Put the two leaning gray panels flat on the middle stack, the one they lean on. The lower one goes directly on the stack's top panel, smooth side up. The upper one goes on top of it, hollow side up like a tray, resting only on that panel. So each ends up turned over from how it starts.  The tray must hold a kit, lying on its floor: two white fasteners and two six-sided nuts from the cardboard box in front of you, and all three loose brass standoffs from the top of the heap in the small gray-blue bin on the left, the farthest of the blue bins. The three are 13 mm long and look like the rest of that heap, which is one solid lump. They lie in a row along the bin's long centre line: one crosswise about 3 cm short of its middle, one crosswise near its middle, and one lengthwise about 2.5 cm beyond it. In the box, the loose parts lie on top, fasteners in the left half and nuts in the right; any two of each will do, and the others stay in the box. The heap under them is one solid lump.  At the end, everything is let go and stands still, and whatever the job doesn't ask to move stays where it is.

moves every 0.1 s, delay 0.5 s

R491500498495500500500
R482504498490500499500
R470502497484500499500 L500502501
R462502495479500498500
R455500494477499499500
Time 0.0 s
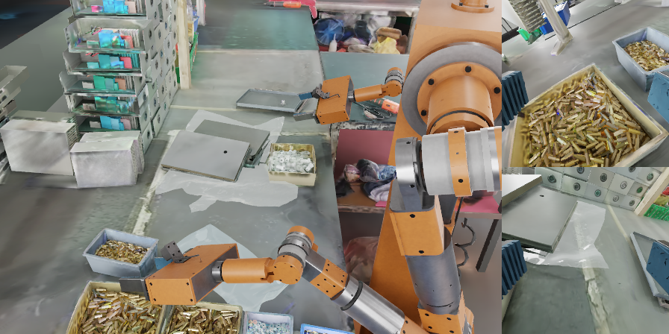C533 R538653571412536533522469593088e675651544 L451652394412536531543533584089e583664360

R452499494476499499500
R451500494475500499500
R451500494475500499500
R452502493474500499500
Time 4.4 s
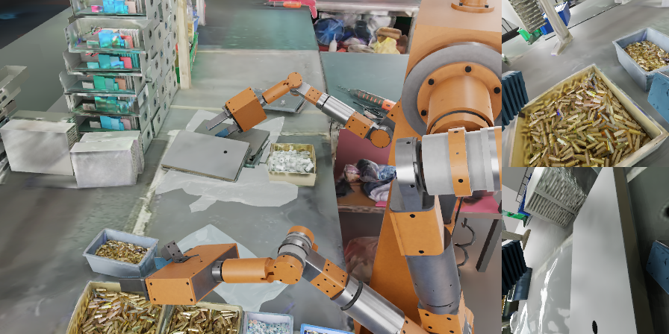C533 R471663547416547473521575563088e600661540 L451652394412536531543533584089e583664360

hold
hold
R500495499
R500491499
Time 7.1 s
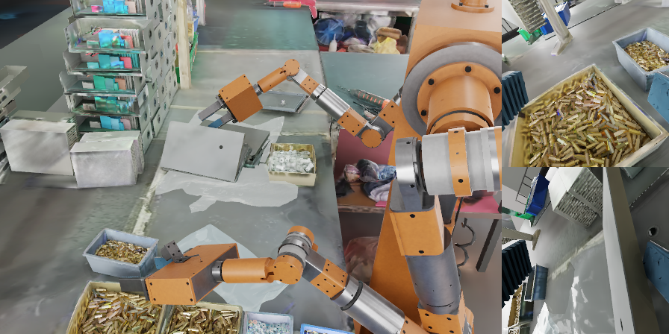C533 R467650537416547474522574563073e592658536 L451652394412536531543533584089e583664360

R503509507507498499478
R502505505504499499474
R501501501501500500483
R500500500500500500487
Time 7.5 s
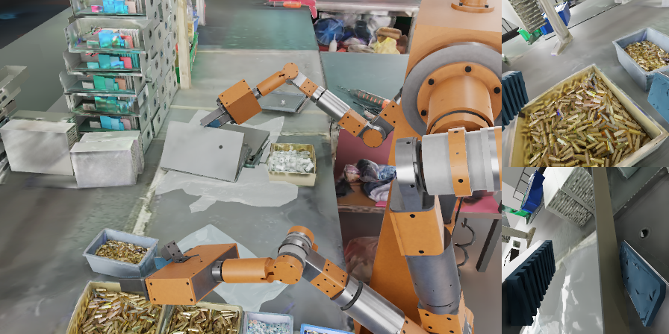C533 R468655539417549475521569569030e593659538 L451652394412536531543533584089e583664360

R500501500500500500487
R500500501500500500487
hold
hold
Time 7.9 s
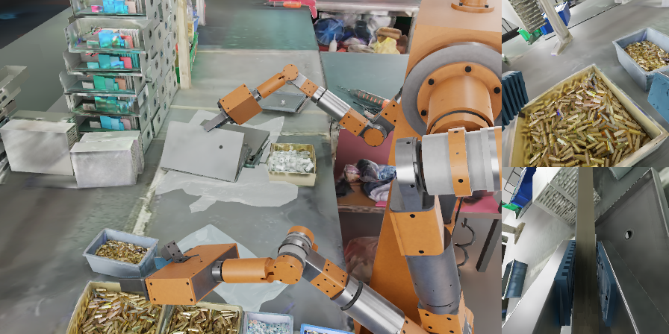C533 R468657540417551477521566573014e593659539 L451652394412536531543533584089e583664360

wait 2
R500490500
R500479501
R502468509503501499490
R504459516505502499490
R507457530510503497490
R510457541514504494490
R508463550519504493490
R506470553522503493490
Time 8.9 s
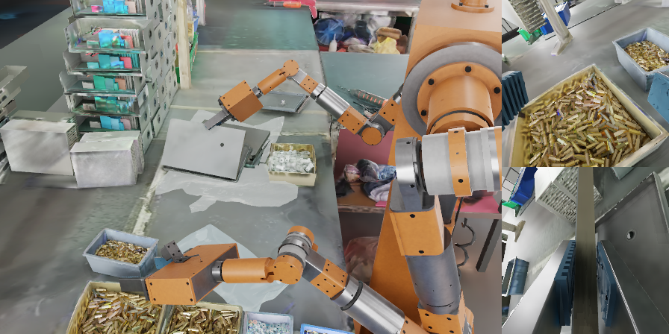C533 R470649542419555478522563575014e589656544 L451652394412536531543533584089e583664360

R504482555523502493490
R502490555524501492490
R502499553524500491490
R501503551524500491490
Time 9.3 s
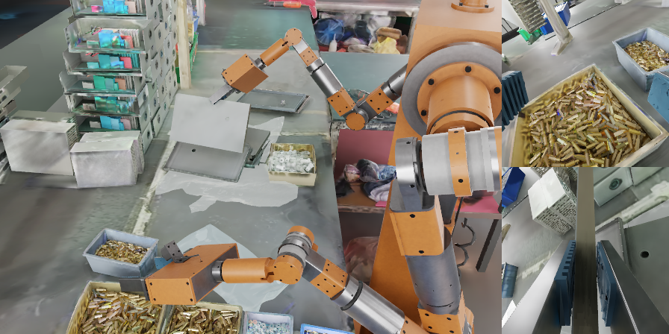C533 R474635557423564493530546584014e580649554 L451652394412536531543533584089e583664360

R502511548525500491490
R502517545525500491490
R503524542524500491490
R503528540524500491490
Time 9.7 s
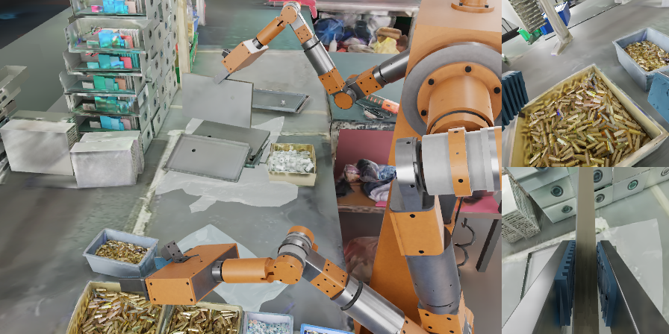C533 R475631579432571518535510593014e575640569 L451652394412536531543533584089e583664360

R504534534523500491490
R504539529522500491490
R502539516516500493490
R502537506511500495490
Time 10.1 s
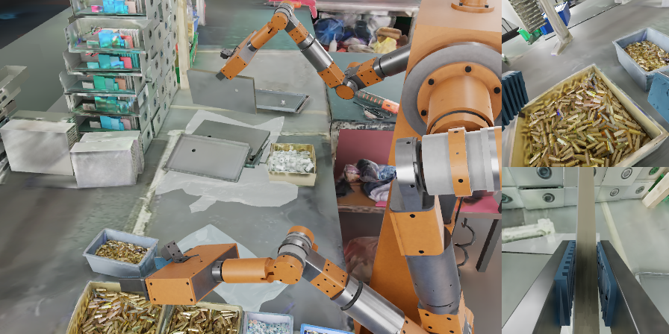C533 R475638599441568544534471590014e579638577 L451652394412536531543533584089e583664360

R501528502507500497490
R500520499505500498490
R499513497500500500514
R498509493496499501509
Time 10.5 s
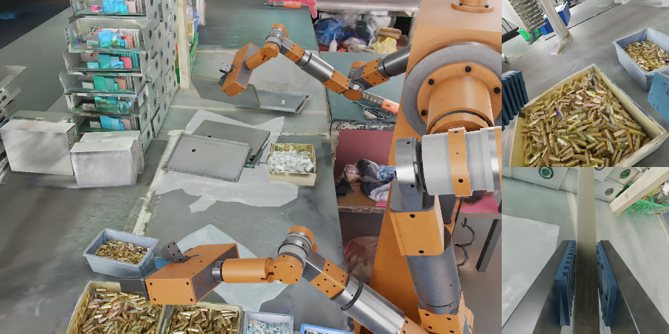C533 R477655611449556565529440575014e585642578 L451652394412536531543533584089e583664360

R498505495494500502519
R499505497493500503512
R499506498492500503523
R500507498492500503516
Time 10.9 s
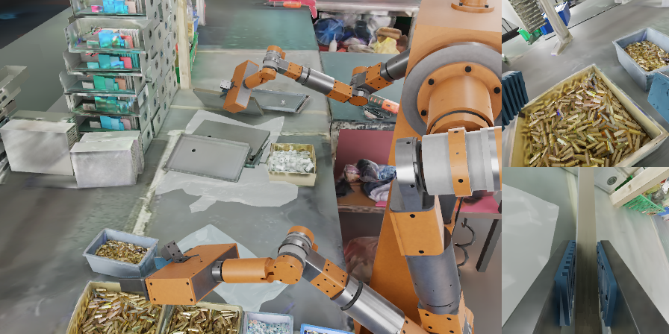C533 R476661611450554568527435571016e587644576 L451652394412536531543533584089e583664360

R500508500492500503524
R501509501492501503516
R501510502492501503523
R501511502492500503514
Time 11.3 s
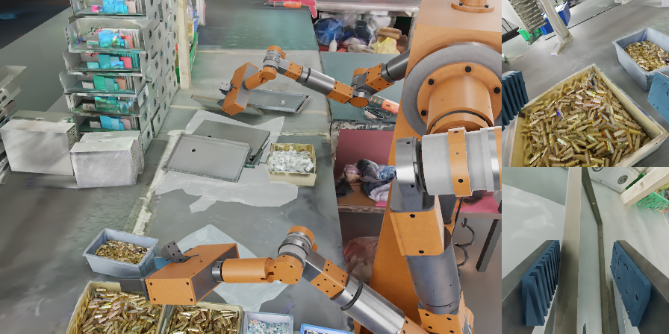C533 R475665608446559560529446579048e588645576 L451652394412536531543533584089e583664360

R501512502492500503513
R501513501492500503506
R500512500493500502500
R500511499494501502500
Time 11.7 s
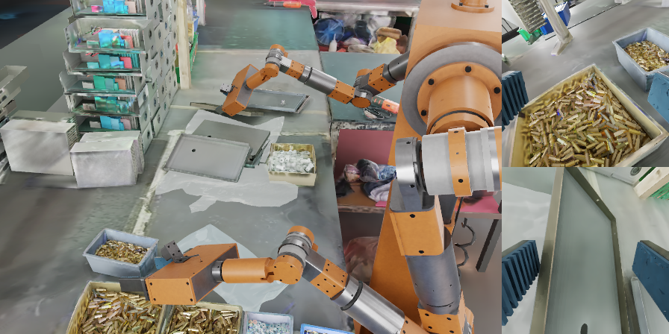C533 R475668608444563553531457585078e591646576 L451652394412536531543533584089e583664360

R499505496497501501500
R498501494
R497495493
R497490493
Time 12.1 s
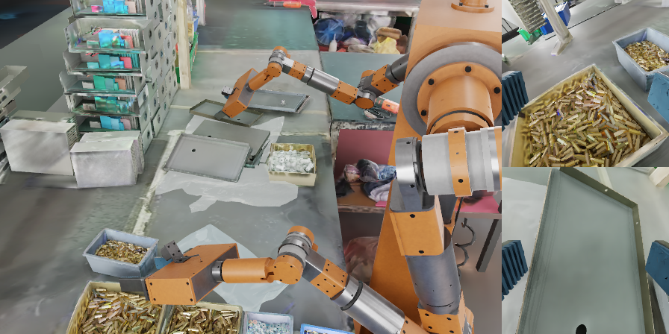C533 R475673609441567546533468589087e593647576 L451652394412536531543533584089e583664360

R497483494
R498478495
R498485497
R499495499
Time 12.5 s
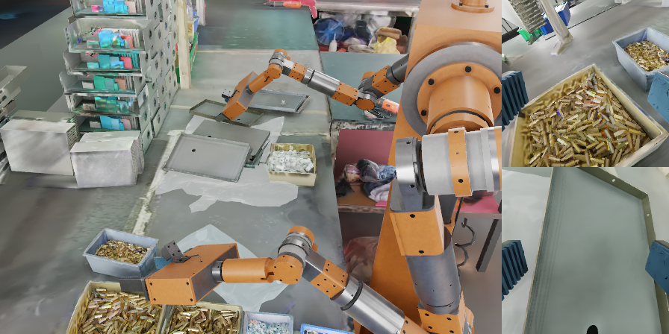C533 R475674606442568545533470589087e593647576 L451652394412536531543533584089e583664360

hold
hold
R500494492
R500488484
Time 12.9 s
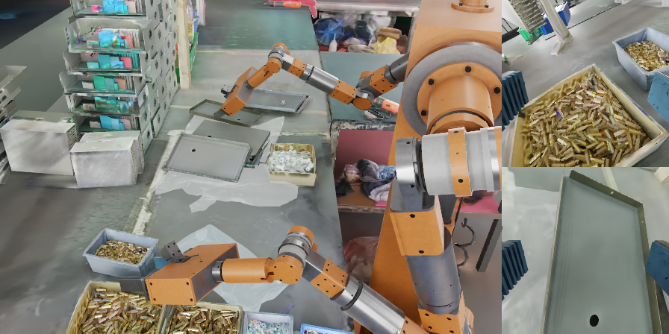C533 R474668605441567545534470589087e591646575 L451652394412536531543533584089e583664360

R499485470
R498483461
R496489450501499501490
R495497443502498500490
R494503439501498499486
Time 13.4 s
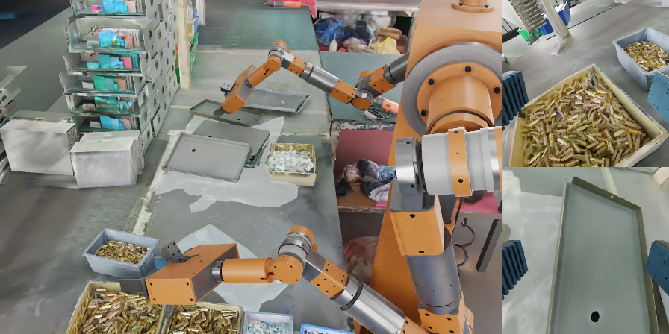C533 R475666602442568545533469589087e589646573 L451652394412536531543533584089e583664360

R494504440501499500490
R495504444501499500488
R495505449500498500491
R496504459500499500491
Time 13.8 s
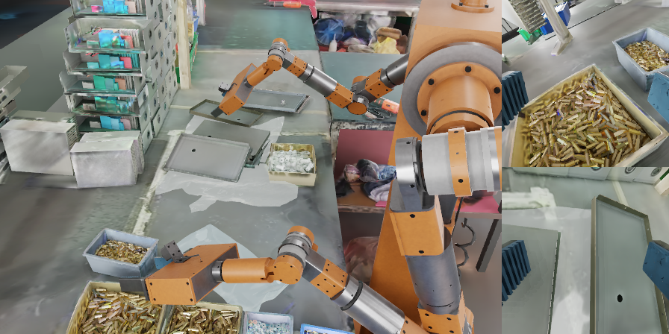C533 R473660580441566546533468589077e583648563 L451652394412536531543533584089e583664360

R497503466501499499494
R498502476501499500494
R498501483
R499501492
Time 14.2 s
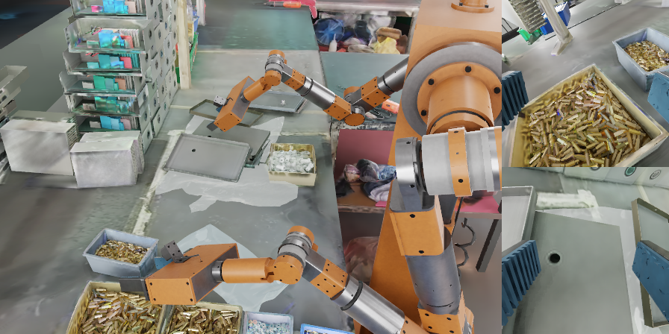C533 R471662560441566546532467589064e579650552 L451652394412536531543533584089e583664360

R500500497
hold
hold
R500507503500500500483
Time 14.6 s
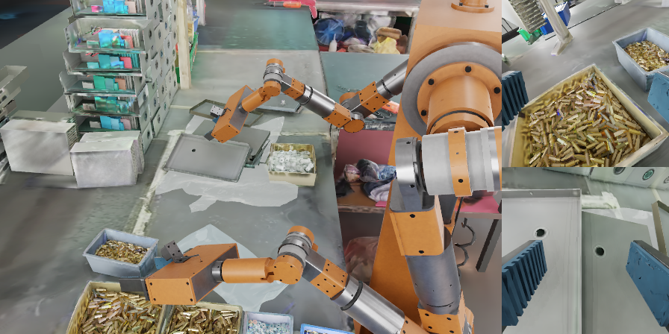C533 R470663550440566546531466589057e577651545 L451652394412536531543533584089e583664360

R499513505500500500483
R500515506500500499477
R500514506500499499484
R500511505500499500485
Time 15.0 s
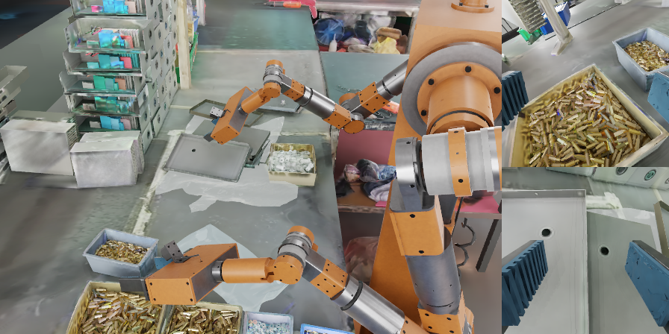C533 R470663549440566546531466589053e578651544 L451652394412536531543533584089e583664360

R501508504500500500491
R502507502500500500489
R502507502500500500492
R501505501500500500481
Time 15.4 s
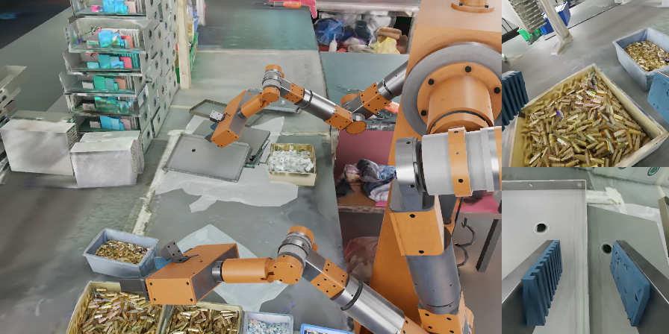C533 R470668551440566546530466589027e579652545 L451652394412536531543533584089e583664360

R500501501500500500484
R500500500500500500493
hold
hold
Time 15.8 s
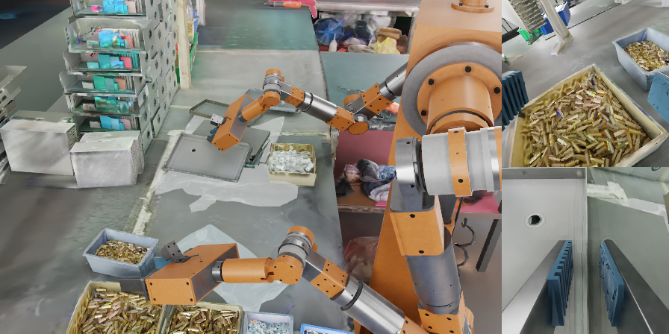C533 R470671552440566546530466589012e581653546 L451652394412536531543533584089e583664360

hold
R501490502502501499499
R501479503505501498499
R503480510506499498499
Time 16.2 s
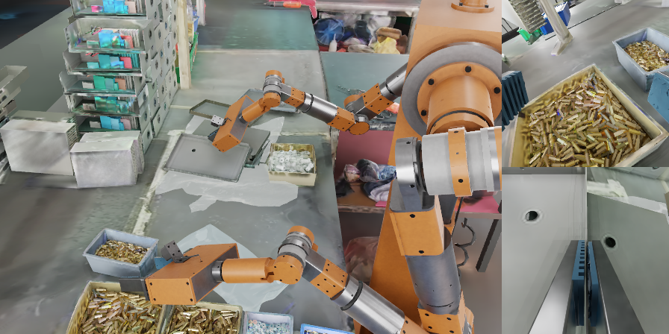C533 R471671553441566546530465589002e581652546 L451652394412536531543533584089e583664360

R504484517506500499499
R505496514504500499499
R502504508
R501508504
R501510501
R500506500501500499514
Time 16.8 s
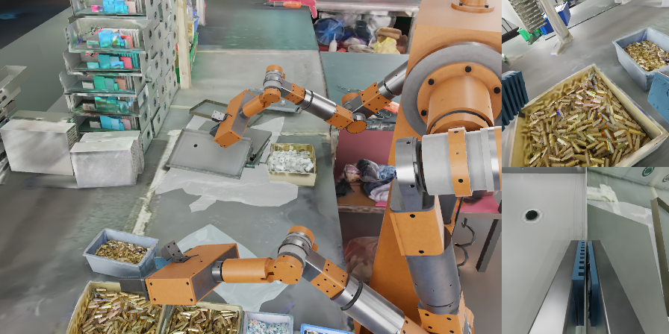C533 R473666556443564551529457586002e580652547 L451652394412536531543533584089e583664360

R500501500501500499514
R500499500500500500509
hold
hold
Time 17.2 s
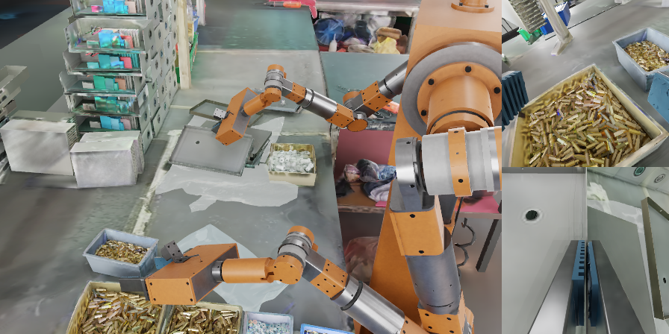C533 R473667558442563551529457586002e581652549 L451652394412536531543533584089e583664360

hold
R501500499494500502508
R502500498487500504508
R502498497481500507517
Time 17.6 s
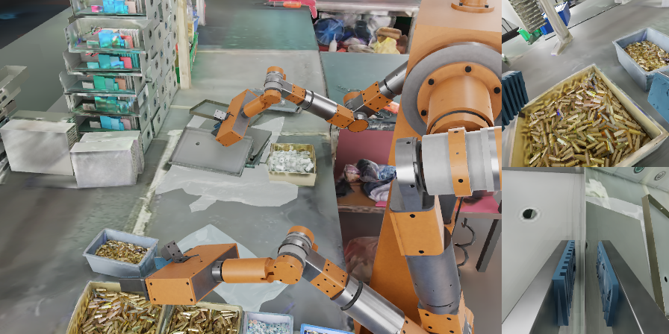C533 R473668559443563552529456585015e582652549 L451652394412536531543533584089e583664360

R503499497477500508513
R504498499474501508520
R504496499473501509515
R502495500473501510520
R502495501473501509513
R502494503473501509517
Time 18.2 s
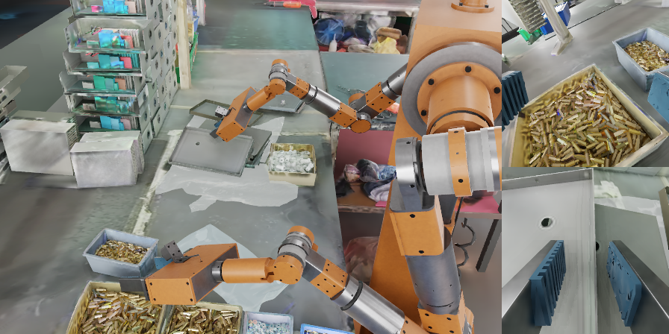C533 R473667556435570530531488594039e587654550 L451652394412536531543533584089e583664360

R502493505473500509511
R503494506475500508512
R503495507478501507508
R502496505482501505508
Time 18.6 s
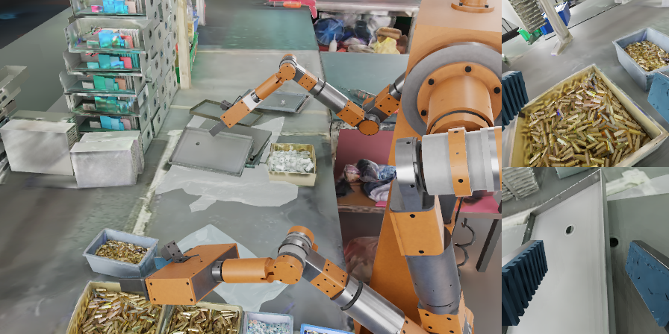C533 R473664555425566501530532590066e595657552 L451652394412536531543533584089e583664360

R502497505486500504505
R501497504490500503500
R501499502493500502500
R500499501497500501500
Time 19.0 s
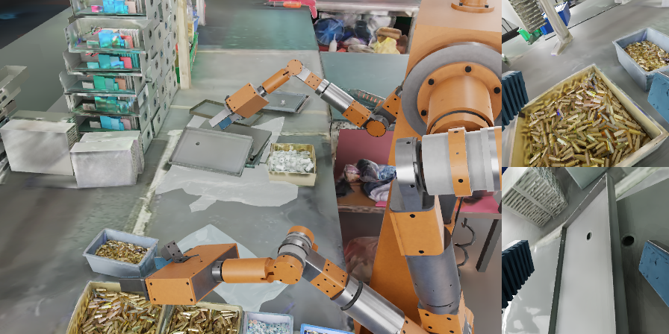C533 R474661556418554479524564573082e600658553 L451652394412536531543533584089e583664360

hold
hold
hold
R500502496
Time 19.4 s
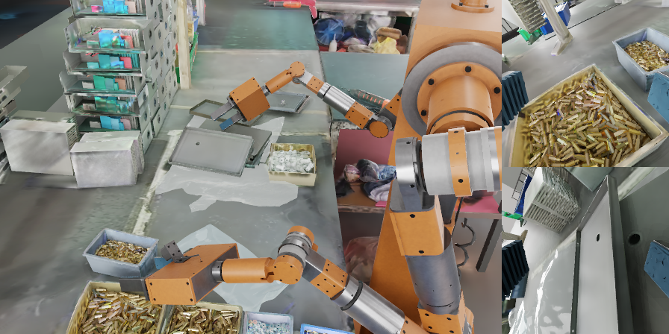C533 R475659557416547472521574564086e602659552 L451652394412536531543533584089e583664360

R500505492
R500506490
R500506490
R500505491
R499505491
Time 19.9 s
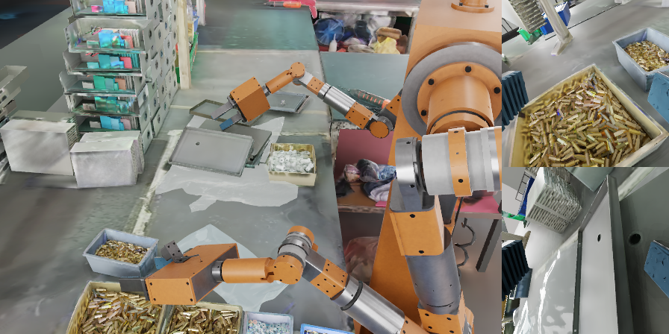C533 R475660557416547473521574563086e602659551 L451652394412536531543533584089e583664360

R499499493
R499493494
R497485492
R495479489
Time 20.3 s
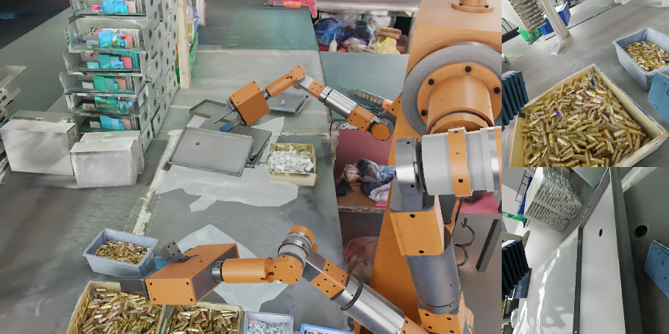C533 R474662554416547473521575563086e603660549 L451652394412536531543533584089e583664360

R494477486
R493479485
R493482485
R494484485
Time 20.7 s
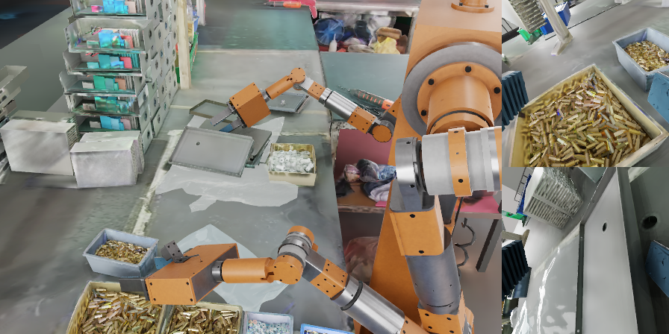C533 R475661551417548473523574563086e602660548 L451652394412536531543533584089e583664360

R497495492500500500484
R500506499500500500484
R501511503501500500471
R501512504502500499477
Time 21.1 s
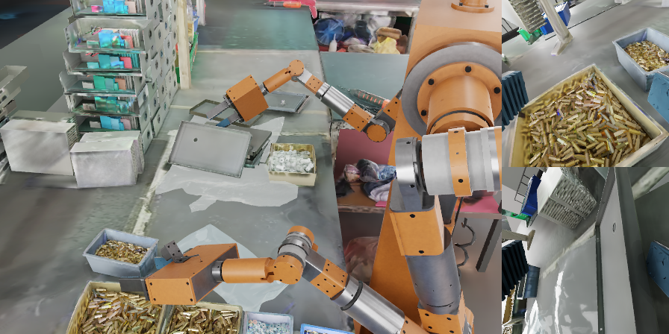C533 R472652546416548473522574563086e598659546 L451652394412536531543533584089e583664360

R502513504503501498466
R502512505504501497476
R502510505505501497468
R502508506505501497478
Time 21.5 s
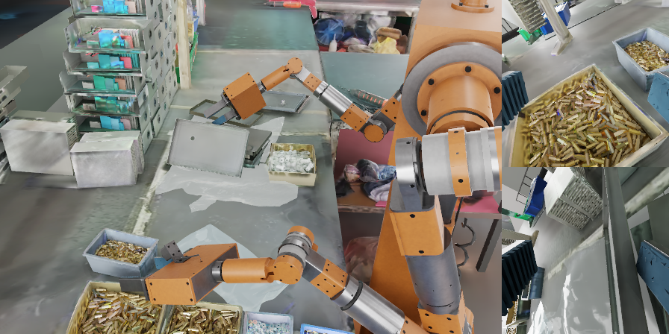C533 R471652544416548474522574564059e596659545 L451652394412536531543533584089e583664360

R502505503502500498474
R500501501500500500482
R500500500500500500487
R500499500500500500487
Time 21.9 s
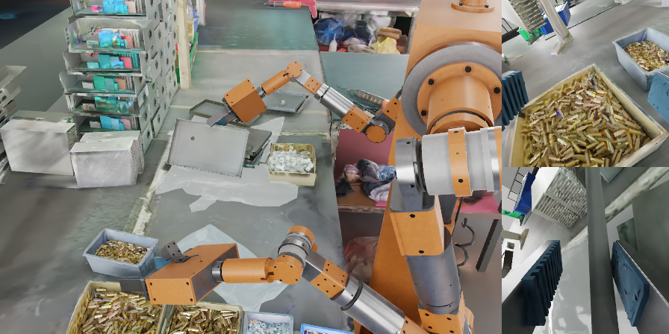C533 R472657546418552478525569568026e597659545 L451652394412536531543533584089e583664360

R500500500500500500487
hold
hold
hold
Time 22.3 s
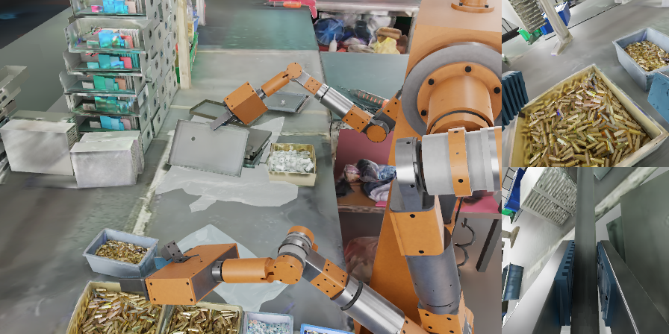C533 R472659547419554479527567569014e598659546 L451652394412536531543533584089e583664360

hold
R500488501
R501477502
R504463507506501499490
R507455512512501497490
R510453517519501495490
R512456520525502494490
R509466515527501493490
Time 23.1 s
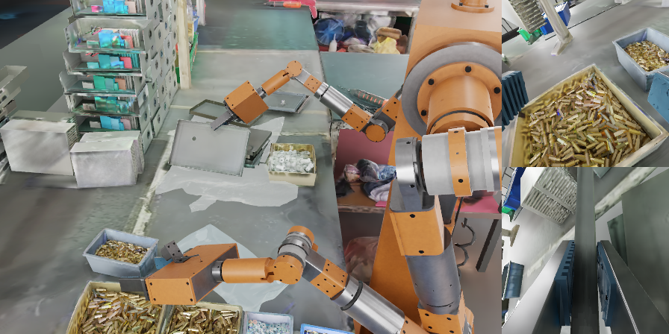C533 R473656546419555478527567569014e595658548 L451652394412536531543533584089e583664360

R506476508526500492490
R504486504525500492490
R502492501525500492490
R502495499526499491490
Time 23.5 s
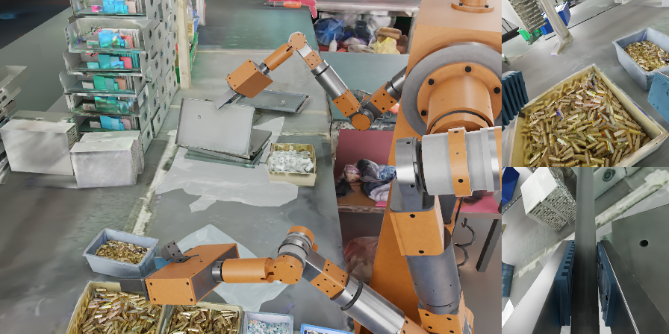C533 R478639553424565496533544583014e584651556 L451652394412536531543533584089e583664360

R502497499526499490490
R501503499526499491490
R501508498526498491490
R501515497525497491490
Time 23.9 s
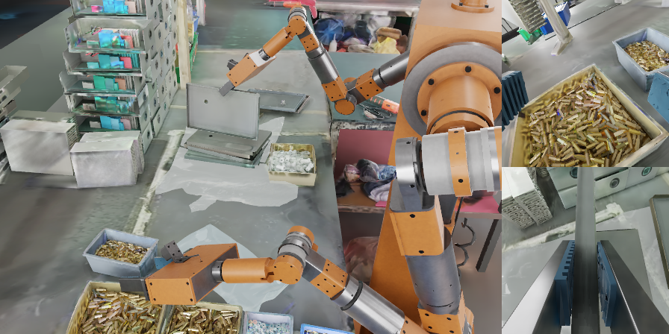C533 R481633556434571523537505593014e572642561 L451652394412536531543533584089e583664360

R501519497524497491490
R501519497520497492490e503507491
R500516497517498494490e504508490
R501513498512499496490
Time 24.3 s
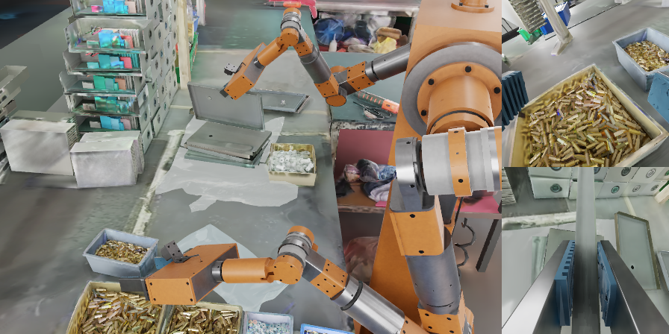C533 R482635556444565552533460585014e566637561 L451652394412536531543533584089e583664360

R501509498508498497490
R500504499504499498490
hold
hold
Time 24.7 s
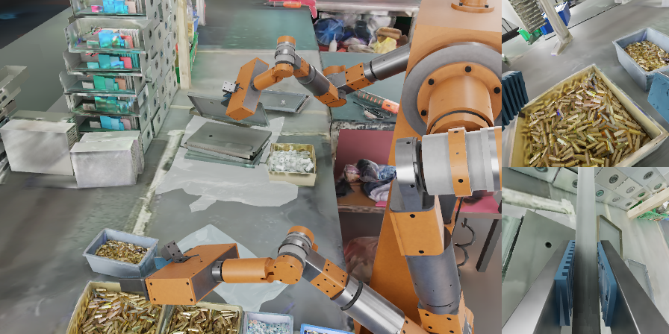C533 R482643555448553567525435571014e566638559 L451652394412536531543533584089e583664360

hold
hold
R499503504500500499490
R499508508500500497490
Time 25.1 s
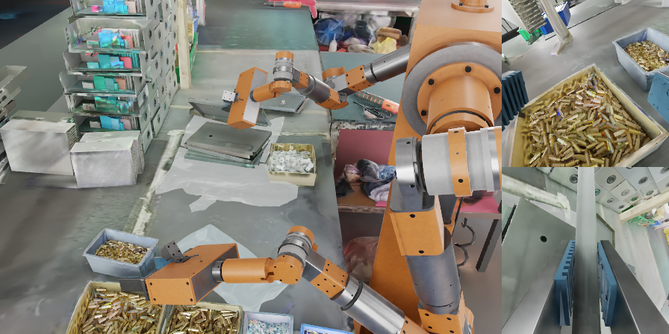C533 R482644555449551569523431568014e566639559 L451652394412536531543533584089e583664360

R499509509501500496490
R499508509501501497490
R498508501498500499514
R497507494496500501509
R498507493495501502519e505508489
R498508493494501502512e506509490
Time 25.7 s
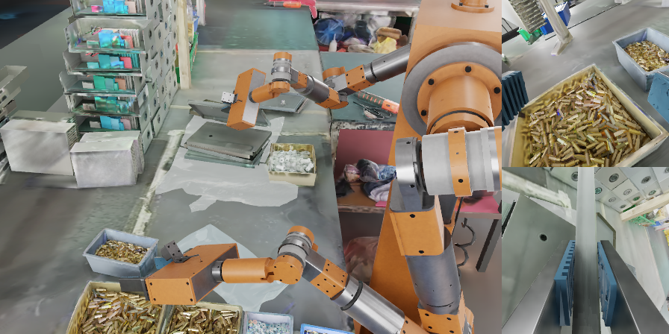C533 R482647557450552569520429568014e566639559 L451652394412536531543533584089e583664360

R500511494492500502523
R500511496492500502516
R500513497492501502524
R500514498492501503516
